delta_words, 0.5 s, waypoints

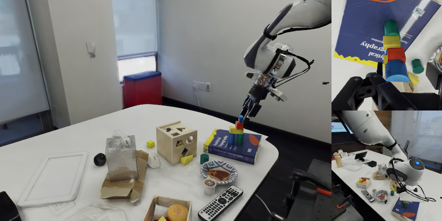R 347 415 940, -38 93 1, -8 -2 -100, 66. Camera 599, -1 36 93, 100 2 0

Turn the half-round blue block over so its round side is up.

R left 8 up 3 away 7 tipaway 1 ccw 1 tipleft 2
